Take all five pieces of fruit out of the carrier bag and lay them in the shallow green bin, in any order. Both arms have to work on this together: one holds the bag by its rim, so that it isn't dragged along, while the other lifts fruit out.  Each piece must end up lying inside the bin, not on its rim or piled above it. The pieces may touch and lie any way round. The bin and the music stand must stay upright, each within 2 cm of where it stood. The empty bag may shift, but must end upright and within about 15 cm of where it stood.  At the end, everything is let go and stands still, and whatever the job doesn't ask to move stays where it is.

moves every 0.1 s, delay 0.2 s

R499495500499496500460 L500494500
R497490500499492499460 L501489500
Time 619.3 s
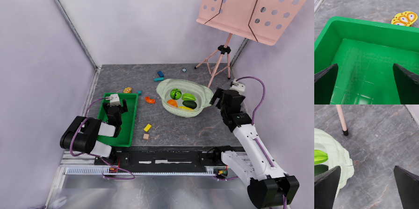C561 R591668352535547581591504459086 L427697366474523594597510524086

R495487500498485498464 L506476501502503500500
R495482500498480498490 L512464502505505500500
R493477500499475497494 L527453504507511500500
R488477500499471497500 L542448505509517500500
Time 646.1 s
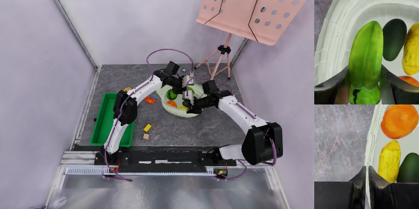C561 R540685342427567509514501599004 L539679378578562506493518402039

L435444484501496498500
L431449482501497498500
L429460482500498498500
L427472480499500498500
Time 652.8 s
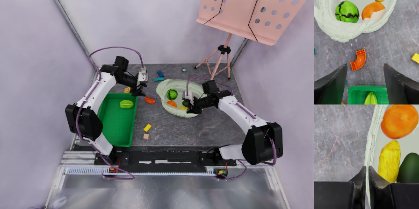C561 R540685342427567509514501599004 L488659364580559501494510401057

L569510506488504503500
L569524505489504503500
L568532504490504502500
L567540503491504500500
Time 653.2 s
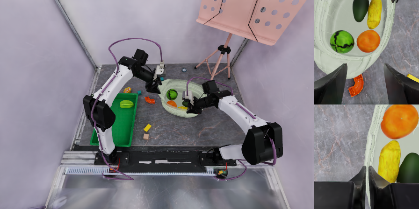C561 R540685342427567509514501599004 L509659365580559488485500401057

L568542505493504498500
L564543505494504497500
L561540505496504496500
L552537503496503496500
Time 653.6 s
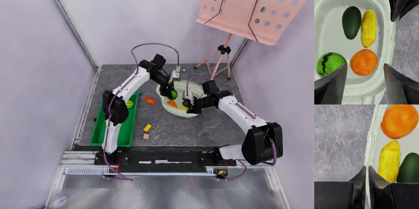C561 R540685342427567509514501599004 L527672364577559476479488403057

L544534501496502497500
L534528500496501498500
L527524500497501499500
L519516500
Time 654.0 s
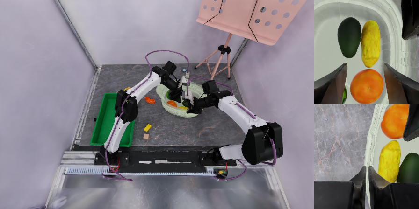C561 R540685342427567509514501599004 L537682363577557470475483405057

L515510502
L513505502
L513505502
L513505503
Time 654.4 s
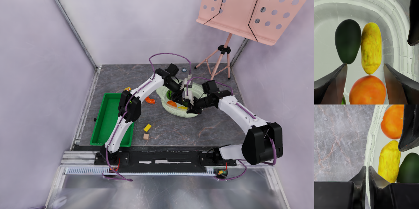C561 R540685342427567509514501599004 L540686362576557468475480405057

L513505503
L511505502
L507504501
L503502500
hold
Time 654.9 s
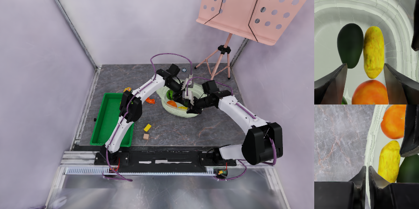C561 R540685342427567509514501599004 L543688362577556468475481405057

L500499502
hold
hold
hold
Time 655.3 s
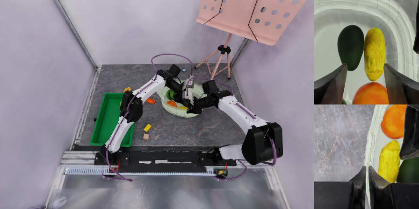C561 R540685342427567509514501599004 L543687363577556469475482405057

L498501500
L498501499
L499513493497500504500
L499526486494501507500
L499525486494501506500
L498533483492501508500
L496535482491500509500
